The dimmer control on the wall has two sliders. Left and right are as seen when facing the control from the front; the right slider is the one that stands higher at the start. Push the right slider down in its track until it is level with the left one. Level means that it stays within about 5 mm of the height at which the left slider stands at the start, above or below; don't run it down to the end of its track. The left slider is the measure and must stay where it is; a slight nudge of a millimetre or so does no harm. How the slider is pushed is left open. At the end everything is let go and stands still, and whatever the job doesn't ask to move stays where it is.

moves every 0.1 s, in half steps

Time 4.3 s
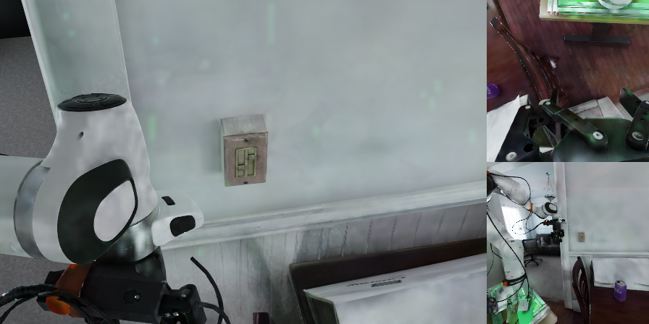C545 R473690350511595472404517522088e423601259

R510500522515496500460
R519498544532492502460
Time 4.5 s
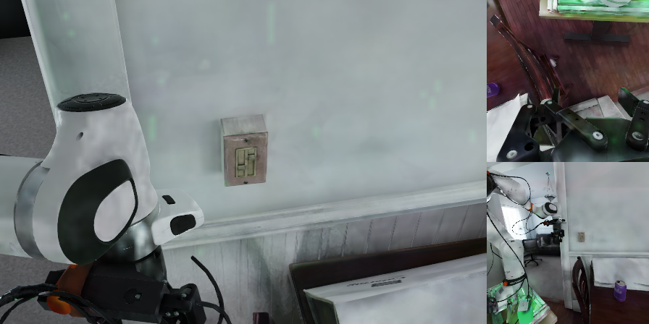C545 R474690352511596475404517522080e423601259

R529496560545488503460
R530494564552486507460
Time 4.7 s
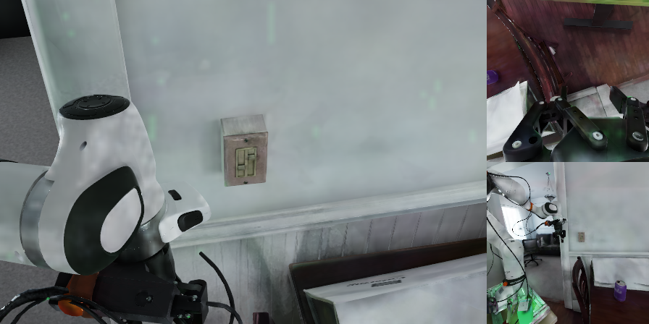C545 R477689357512598486403515521060e423602257

R527494565554484507460
R524494566556484508460
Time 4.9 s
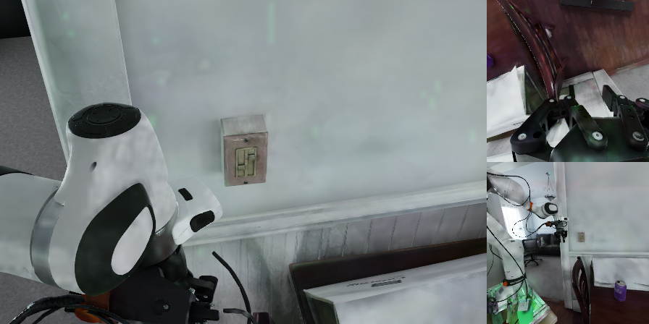C545 R480689362511599500403511520041e423603254

R522496567557482506460
R522496567557482506464
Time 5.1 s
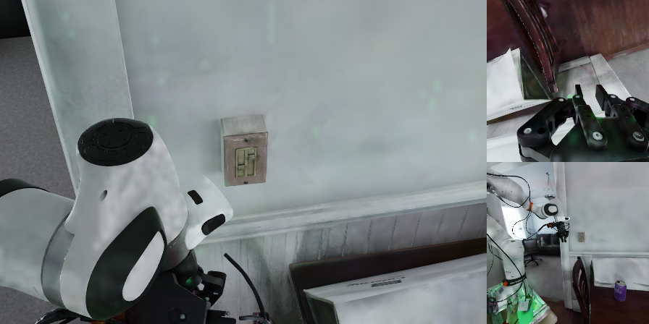C545 R482689368510598514402508517022e424604251

R522496567557482506474
R521494569555482506483
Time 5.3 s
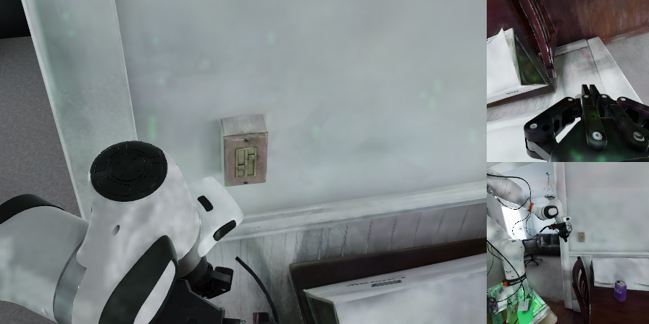C545 R484688373508596528401504514004e426604249

R523494570555482506493
R524494571555482506500
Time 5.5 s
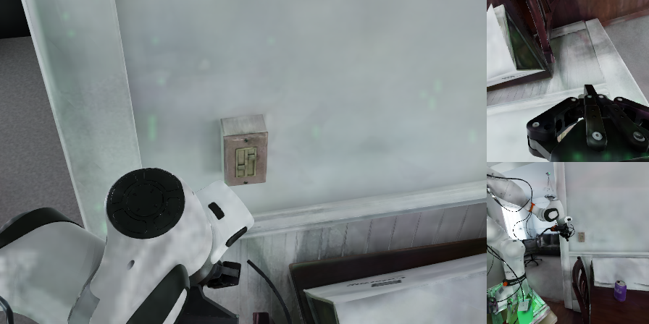C545 R486688378506591542401501511000e429605248

R524494571555484506500
R527494570555484506500
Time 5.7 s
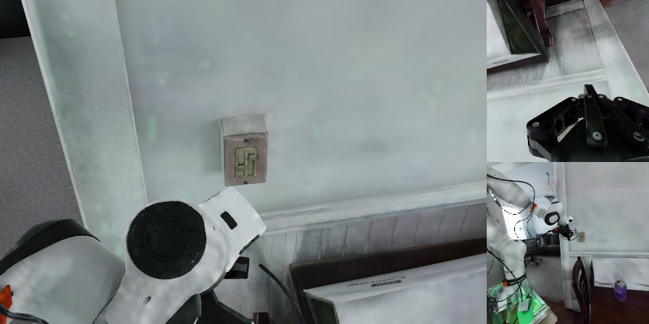C545 R488687383503584554400499507000e435605247

R531494572554484503500
R532496574554484503500
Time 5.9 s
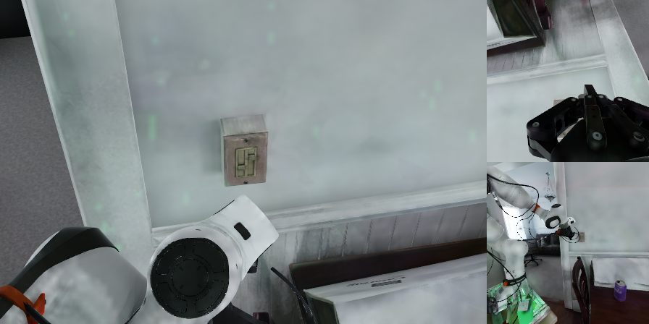C545 R491686389500575566400497503000e443606246

R532496574552484502500
R530496573552484502500
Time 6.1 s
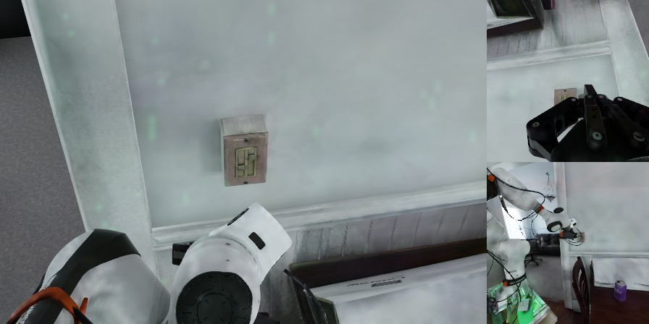C545 R494687394497566575400497499000e454609246

R528490573554484503500
R530484573557482505500
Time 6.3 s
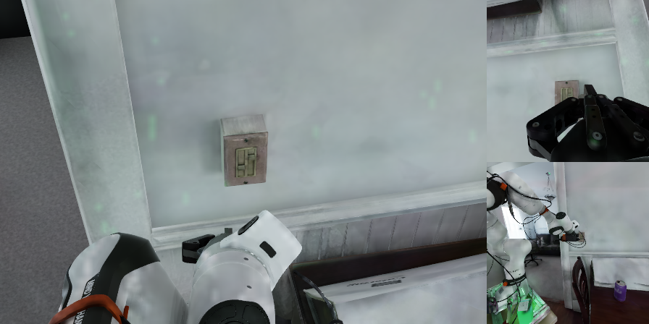C545 R496687399495557582400498496000e467615246

R530480573558482507500
R529478575560480508500
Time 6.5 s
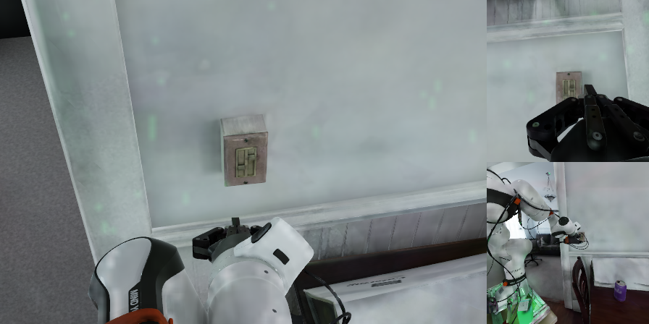C545 R498687404492546588400497492000e481625246

R519478553546484506500
R520478551546486506500
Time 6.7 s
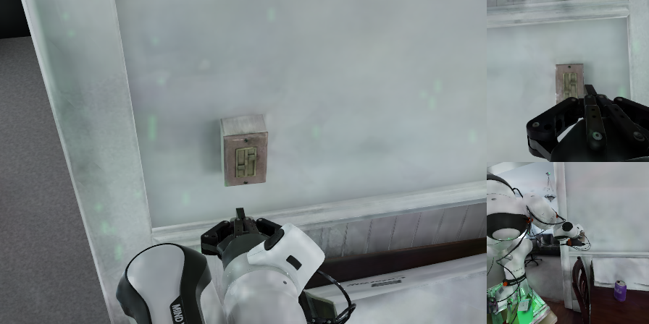C545 R499687408487536592401496487000e491637245

R523476546542488504500
R525478545541490501500
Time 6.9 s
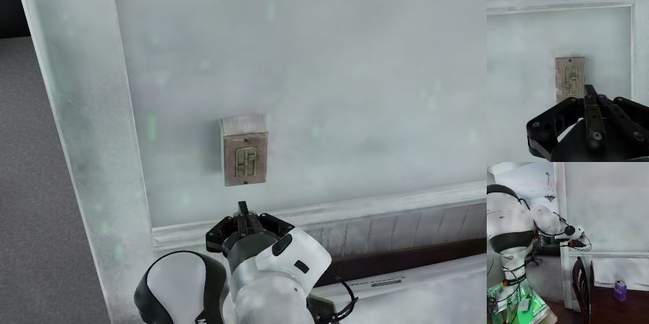C545 R500685411484528595401496484000e497647245

R521484536530494501500
R519488535527494499500
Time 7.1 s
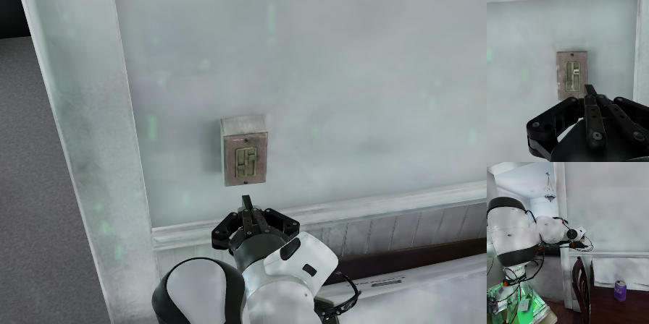C545 R501685413482521596402496482000e501656245

R519488531525496498500
R520490529521496497500
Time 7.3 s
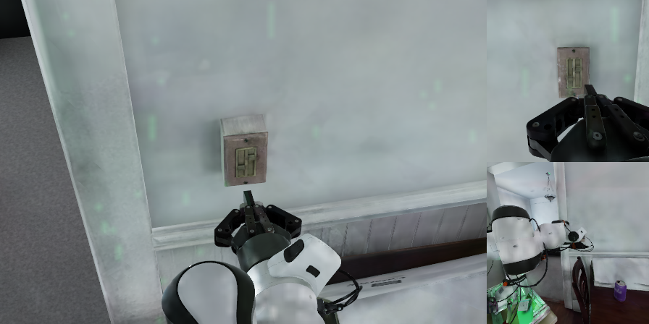C545 R502684415481516597402496481000e503662245

R518494528521496499500
R516496527519496498500
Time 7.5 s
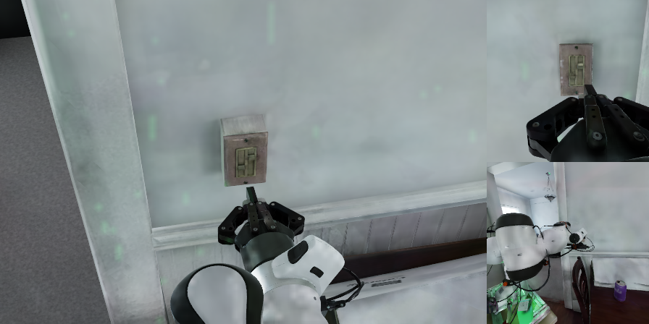C545 R503684416480512597402497481000e505667246

R514498526519496498500
R514498526517494497500
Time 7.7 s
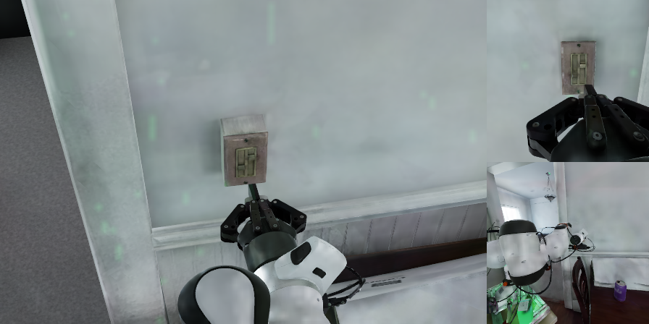C545 R504683418480508598402497480000e506672247

R510498520513496495500
R507500514509496495500
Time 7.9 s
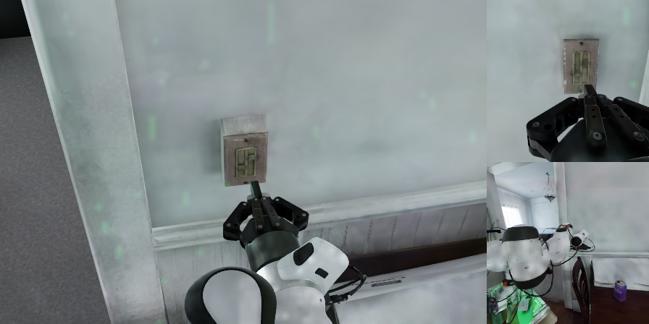C545 R505683419480505598402497480000e507676248

R505500509507496494500
R504502506503496495500
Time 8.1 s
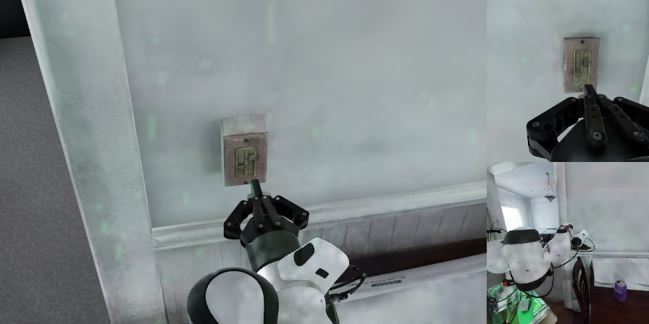C545 R505683419480503598402497480000e507677249

R503504503503496495500
R502504505501496494500
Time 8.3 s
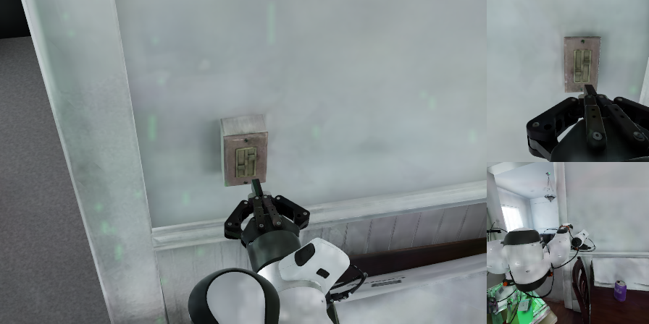C545 R505683419480503598402498480000e507678249

R500504504501496494500
R501504503
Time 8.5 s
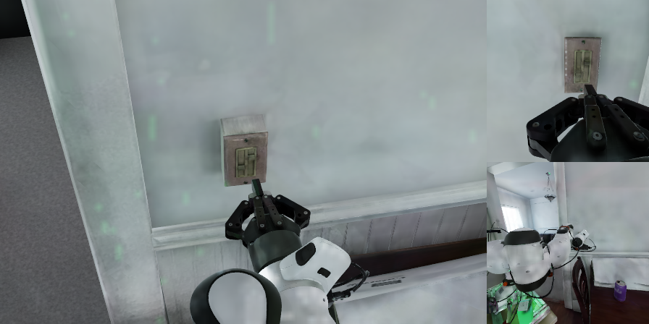C545 R505683420479503598402500479000e507678249

hold
hold
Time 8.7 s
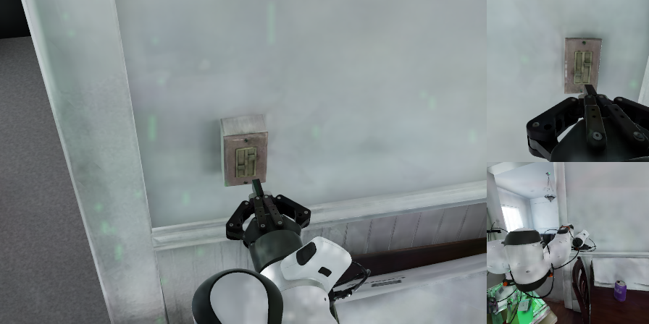C545 R505683420478503598402500478000e507678249

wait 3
R500490524499502502500
R499482544499506502500
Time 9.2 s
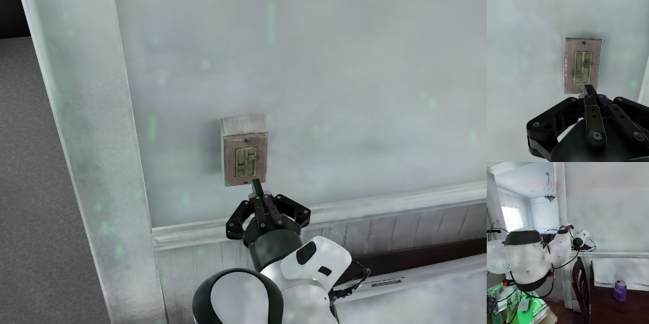C545 R505683421478503597402500478000e507678250

R500476557499508502500
R503476550499508502500
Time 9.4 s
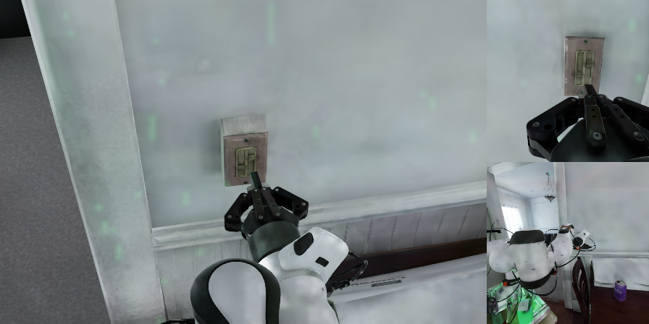C545 R504682425478503598402501478000e509678254

R505478546499510502500
R509482537499510502500
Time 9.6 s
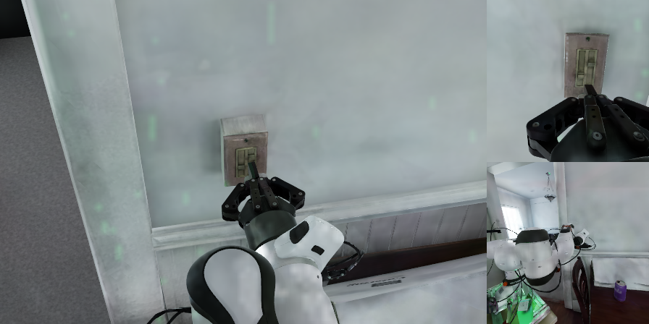C545 R504682428479503598402501479000e510678258

R510484531498510504500
R510486527498510504500
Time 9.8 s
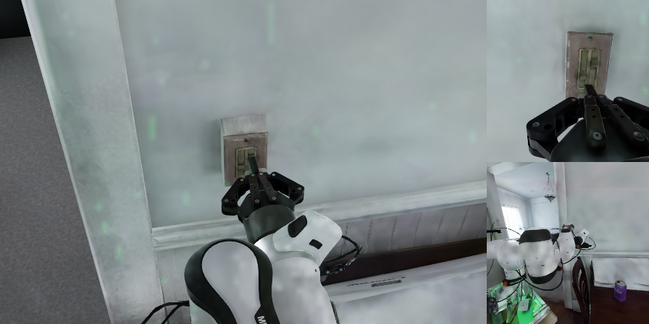C545 R503681431480503598402501480000e511678260

R510484522497510503500
R510486516497510503500
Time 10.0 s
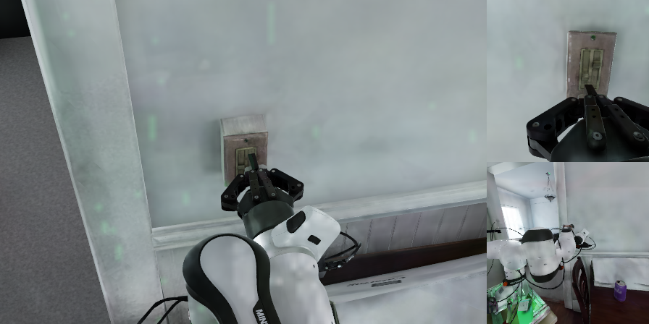C545 R504681432481503598402501481000e511678262

R508486515497508503500
R508488515497508503500
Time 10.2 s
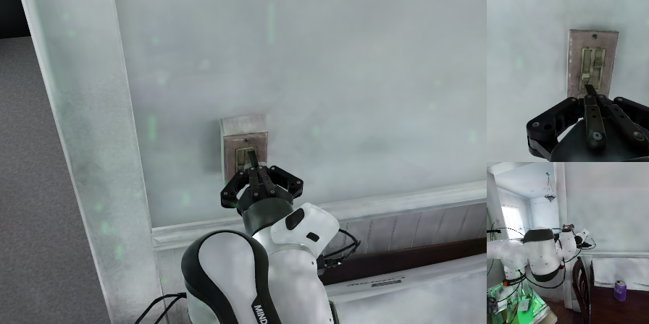C545 R503681433481502598402502481000e511678263

R508490517497506503500
R508490517497506503500
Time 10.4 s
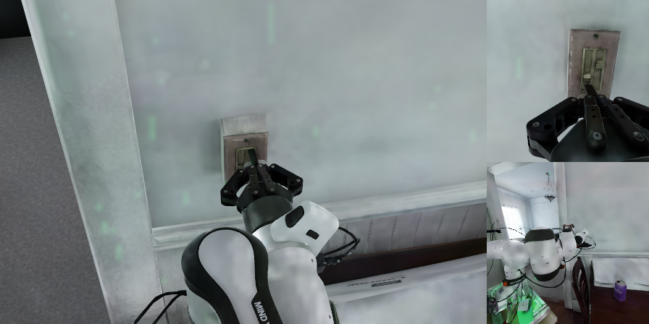C545 R503681434481502598402502481000e512678265

R508490512497506503500
R507490508497506503500
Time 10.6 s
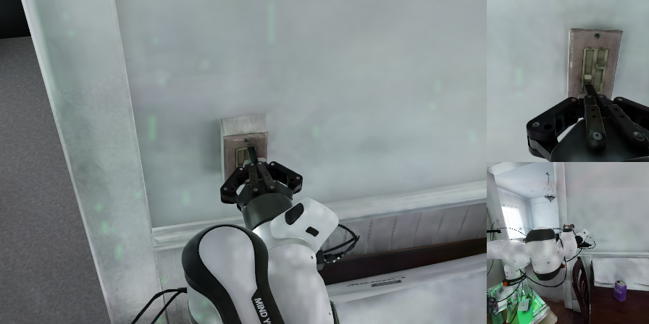C545 R503681435481502598402502481000e512678266

R507492503497508503500
R509492500497508503500
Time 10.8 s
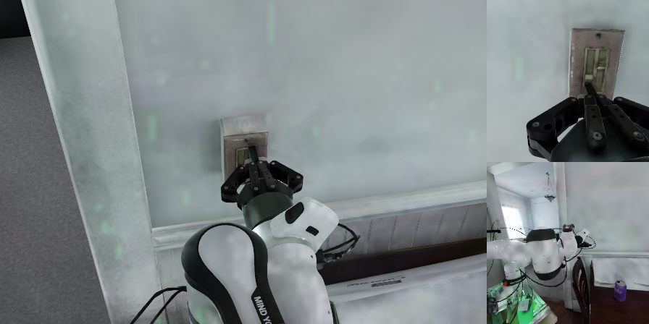C545 R504681436482502598402501482000e512678266

R504492500497506503500
R501494498
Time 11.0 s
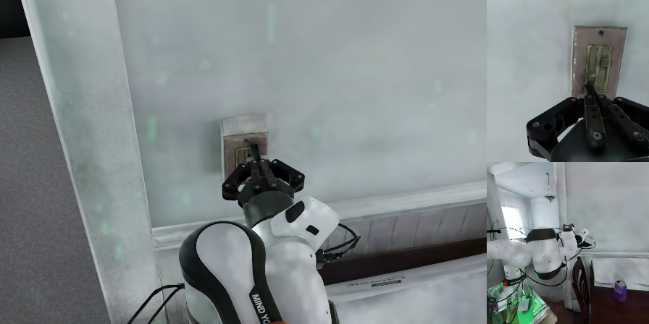C545 R505680436483502599401500483000e512677266

hold
hold
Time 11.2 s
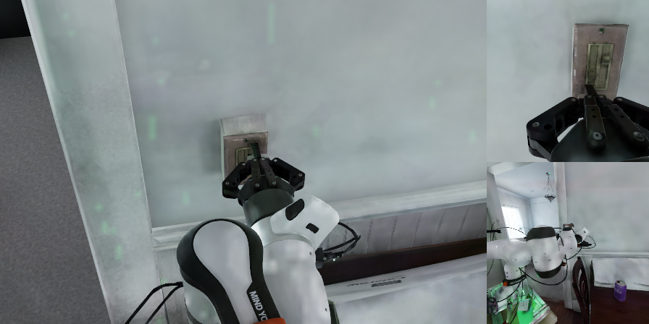C545 R505679436484503599401500484000e512676267

R497504497
R497504497
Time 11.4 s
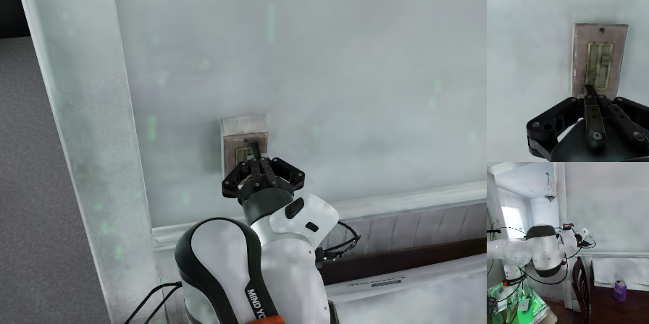C545 R505679436484504599401500484000e512675267

R497504497
R499504497
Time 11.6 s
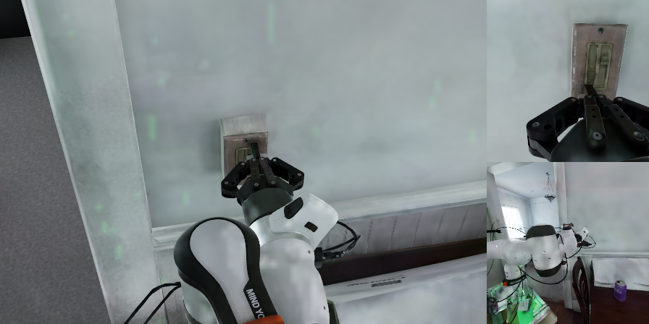C545 R504679436484504599401500484000e512675267

R499504497
R501504498
R502504496
R501510498
R501516498
R501520498
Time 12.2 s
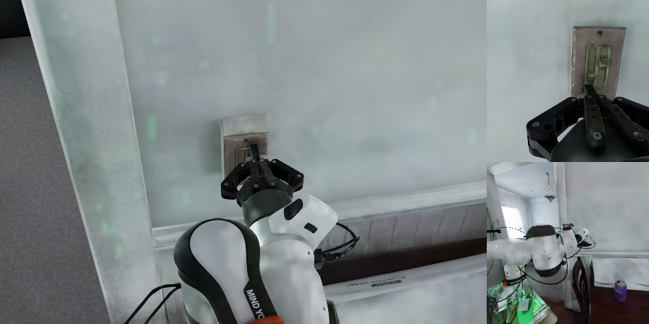C545 R504680436484504599401500484000e512675267

R501520498
R500518500
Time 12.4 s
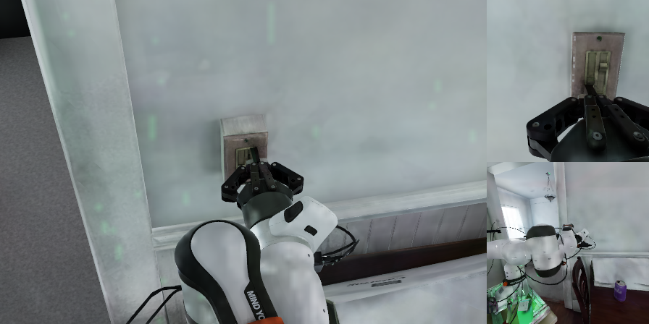C545 R504682436484505599401499484000e512675267

R498518499
R498520499
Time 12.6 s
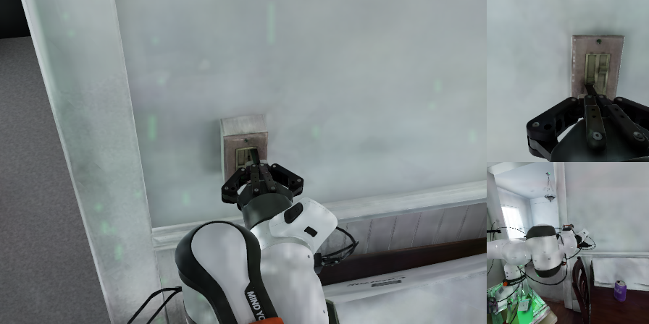C545 R504683436484505599401499484000e512675267

R498522499
R498522499
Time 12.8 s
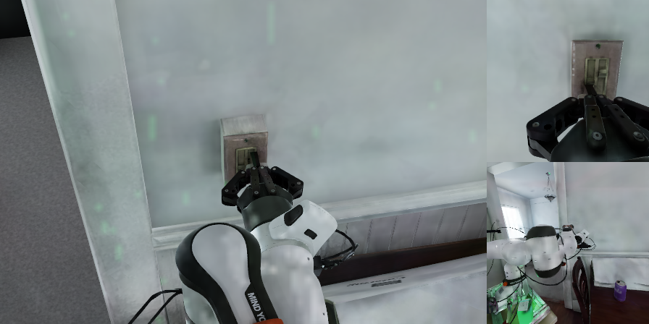C545 R504684436484506599401498484000e512676267

R498520499505500498500
R498514499506498496500
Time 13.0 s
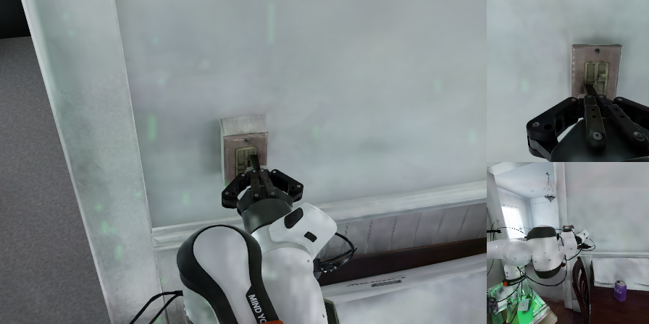C545 R504686436484506599401498484000e512676267

R497508501506498496500
R497504501508498497500
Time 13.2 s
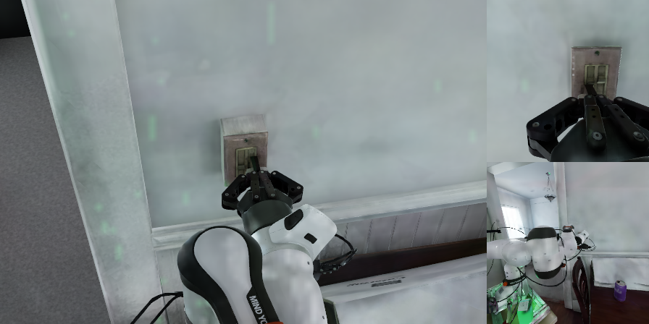C545 R504686436484506599401497484000e512677267

R497502501507498494500
R497502501507498494500
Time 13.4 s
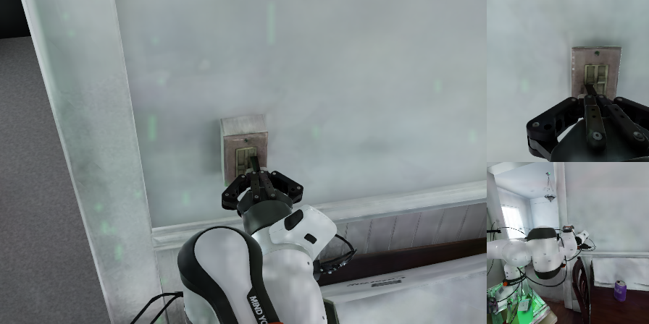C545 R504686436484506599401498484000e512677267

R497502501507498494500
R497502501506498496500
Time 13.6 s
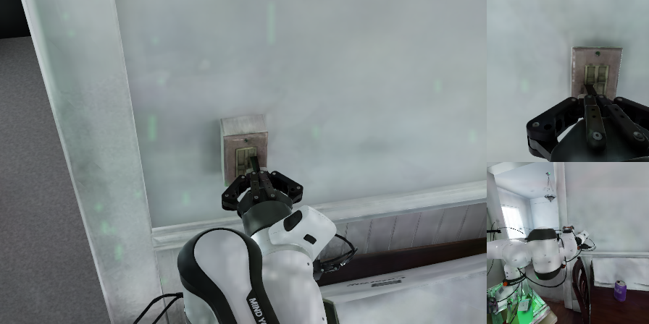C545 R504687436484505599401499484000e512678267

hold
hold
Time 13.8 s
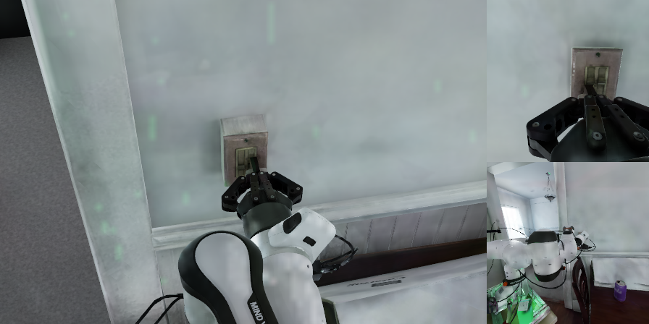C545 R504687436484504599401500484000e512680267

hold
hold
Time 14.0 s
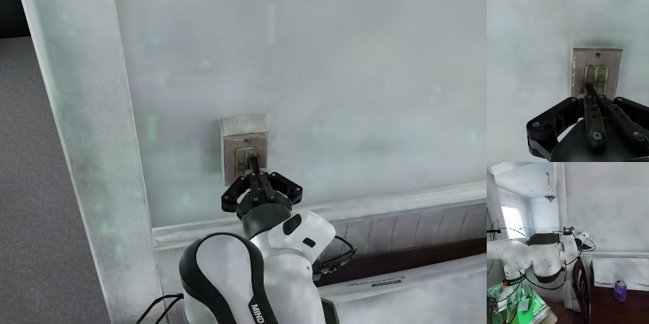C545 R504687436484503599401500484000e512682267

hold
hold
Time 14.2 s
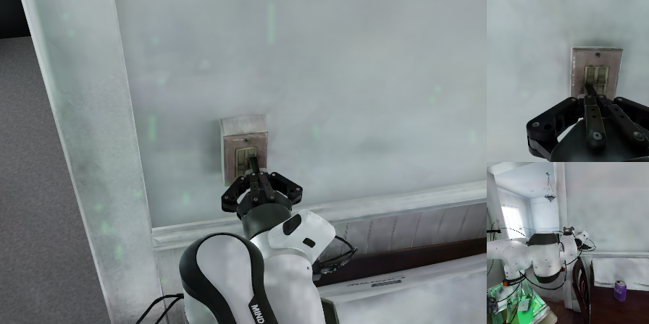C545 R504687436484503599401500484000e512682267

hold
R505482471500500500540
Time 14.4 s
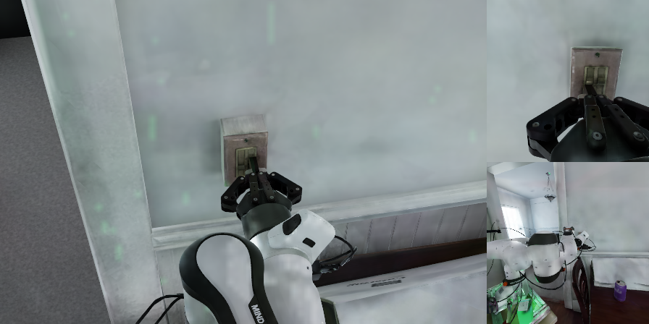C545 R504687436484503599401500484002e512682266

R510464445500500500540
R514458427499500502540
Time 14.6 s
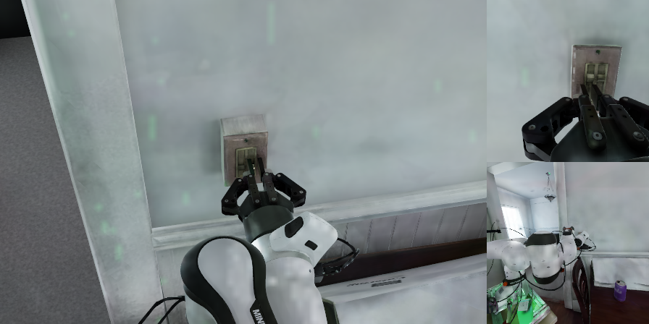C545 R505685433484502599401501484017e511682263

R511460424497500501540
R505472432495500502540
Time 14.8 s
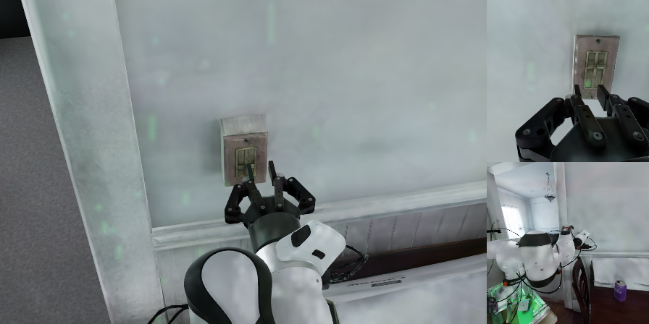C545 R507682427484501599401502484035e510681257

R499482449495500502540
R495486463494498504540
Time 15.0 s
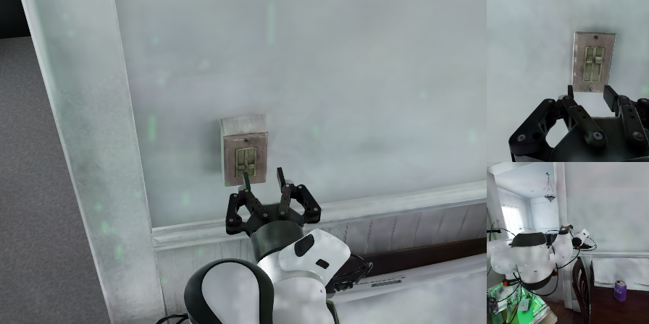C545 R508681423484501599401502484054e509680253

R493490477494498504539
R495490482494500504530
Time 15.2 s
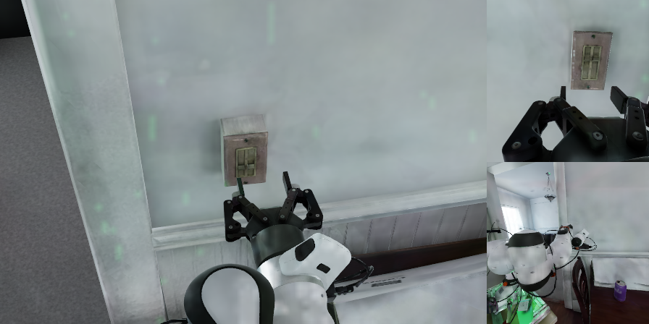C545 R507681421484501599401502484072e508680251

R497490483494500504521
R499490482494500504512
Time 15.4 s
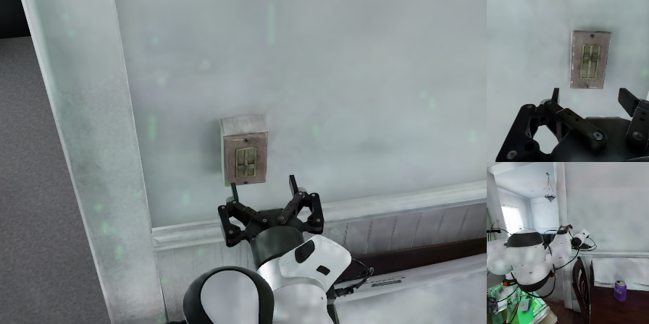C545 R507680421484501599401502484087e508679250

R501490478494500504500
R502490477494500504500
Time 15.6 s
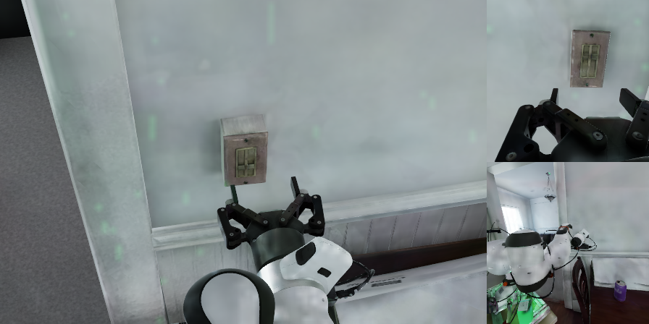C545 R507680419483501599401502483088e507679249

R500490480494500504500
R500492487494500504500
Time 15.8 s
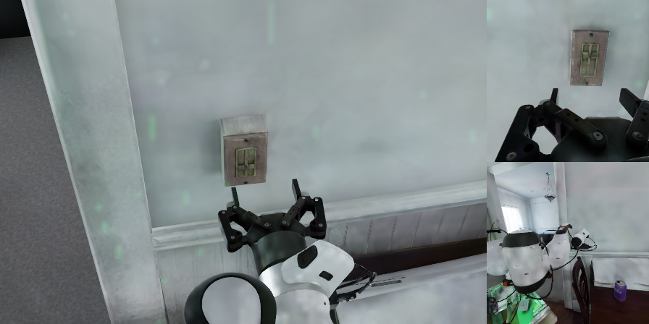C545 R508680418483501599401502483088e506679247

R497492492494502504500
R497494497494502504500
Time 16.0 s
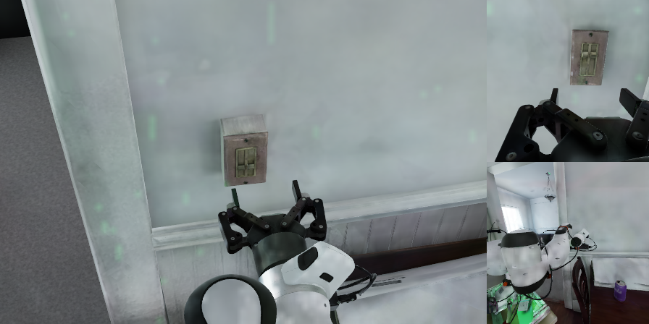C545 R508680418483501599401502483088e506679247

R496494498494502504500
R501494498494502504500
